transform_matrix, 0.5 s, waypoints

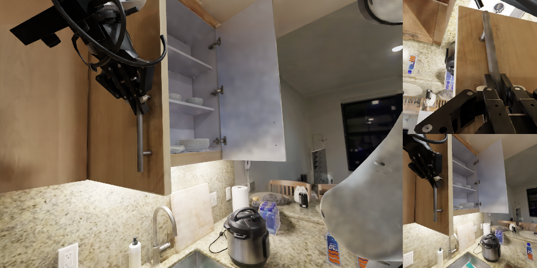R 353 285 772, 27 -52 -81, 89 45 1, 14. Camera 7 416 684, 75 -66 8, -66 -75 -4
matrix: -0.360 0.894 0.267 0.353 0.730 0.448 -0.515 0.285 -0.580 0.009 -0.814 0.772; gripper: 0.014

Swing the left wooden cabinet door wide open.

matrix: -0.343 0.909 0.238 0.345 0.746 0.417 -0.520 0.286 -0.571 -0.001 -0.821 0.780; gripper: 0.055
